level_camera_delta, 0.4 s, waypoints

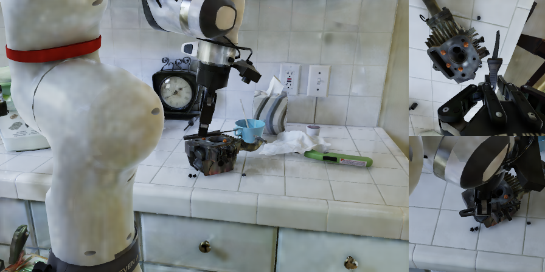R -4 293 860, -17 99 0, 0 0 -100, 21. Camera 429, 0 34 94, 100 0 0

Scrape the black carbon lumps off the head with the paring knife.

R494502502495476519479
